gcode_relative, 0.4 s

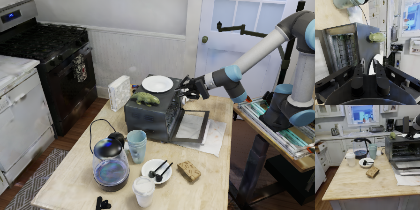R 580 -135 270, 63 -57 -53, 36 -39 85, 22. Camera 1084 805 951, -31 -75 -58, -92 38 0

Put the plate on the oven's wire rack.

G91 G1 X-30.7 Y-56.1 Z-9.6 A-4.6 B-2.3 C1.9 S22.0
